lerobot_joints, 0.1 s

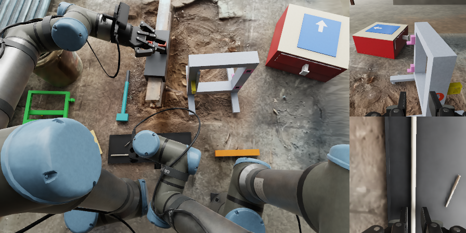R joints -15 -89 -141 -42 91 -21, 214 45 24, 0 1 -100, 99 10 0, 20. L joints -73 -105 -96 -98 29 123, 581 46 270, 1 -91 -41, -100 -1 2, 32. Camera 159 -57 831, 27 6 -96, 8 -100 -4
{"right_j1.pos": -15.3, "right_j2.pos": -88.6, "right_j3.pos": -141.0, "right_j4.pos": -41.7, "right_j5.pos": 90.6, "right_j6.pos": -21.0, "right_grip.pos": 23, "left_j1.pos": -73.0, "left_j2.pos": -105.2, "left_j3.pos": -96.4, "left_j4.pos": -98.4, "left_j5.pos": 29.5, "left_j6.pos": 122.7, "left_grip.pos": 36}

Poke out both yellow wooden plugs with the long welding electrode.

{"right_j1.pos": -15.3, "right_j2.pos": -89.1, "right_j3.pos": -141.2, "right_j4.pos": -41.1, "right_j5.pos": 90.7, "right_j6.pos": -21.0, "right_grip.pos": 22, "left_j1.pos": -73.0, "left_j2.pos": -105.2, "left_j3.pos": -96.4, "left_j4.pos": -98.4, "left_j5.pos": 29.5, "left_j6.pos": 122.7, "left_grip.pos": 36}
